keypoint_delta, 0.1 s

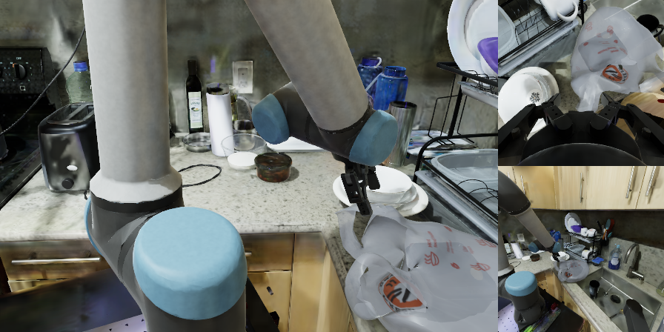R 241 387 639, 42 90 -8, -42 11 -90, 85. Camera 511, 0 44 90, 100 0 0

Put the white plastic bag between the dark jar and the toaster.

R507513499499500500500500500
